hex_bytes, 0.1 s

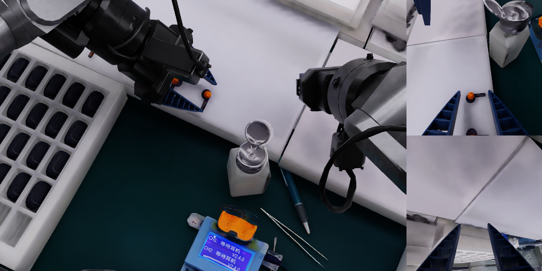R 180 747 353, -7 85 52, -99 -3 -10, 44. L -2 792 343, 69 69 -23, -45 15 -88, 45. Camera 861, 0 95 33, 100 0 0

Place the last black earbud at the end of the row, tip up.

8008008008008008008E88687E674480973D8168AB
